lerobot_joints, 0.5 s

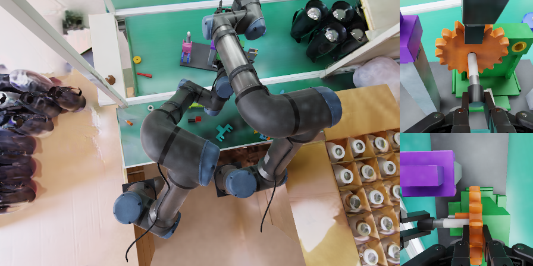R joints -87 -119 -79 -73 90 -70, 686 -336 152, 0 0 -100, 95 -32 0, 15. L joints -126 -131 -94 6 101 -12, 612 -312 109, 72 -29 -63, -34 -94 3, 19. Camera 140 -14 994, 13 -11 -99, -18 -98 8
{"right_j1.pos": -87.0, "right_j2.pos": -119.1, "right_j3.pos": -78.5, "right_j4.pos": -72.6, "right_j5.pos": 90.4, "right_j6.pos": -69.7, "right_grip.pos": 17, "left_j1.pos": -125.8, "left_j2.pos": -131.3, "left_j3.pos": -94.4, "left_j4.pos": 5.9, "left_j5.pos": 101.3, "left_j6.pos": -12.5, "left_grip.pos": 21}

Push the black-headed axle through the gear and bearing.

{"right_j1.pos": -87.0, "right_j2.pos": -119.1, "right_j3.pos": -78.5, "right_j4.pos": -72.6, "right_j5.pos": 90.4, "right_j6.pos": -69.7, "right_grip.pos": 0, "left_j1.pos": -125.6, "left_j2.pos": -131.6, "left_j3.pos": -93.6, "left_j4.pos": 5.5, "left_j5.pos": 100.8, "left_j6.pos": -11.8, "left_grip.pos": 0}
